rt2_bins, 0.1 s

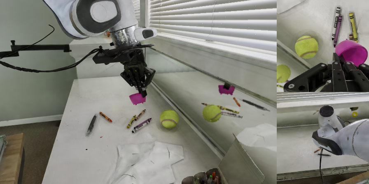R 544 17 115, 26 -7 -96, -45 87 -19, 4. Camera 286 -483 344, 40 84 -37, 90 -43 0

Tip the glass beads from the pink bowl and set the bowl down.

0 128 135 127 130 127 128 254
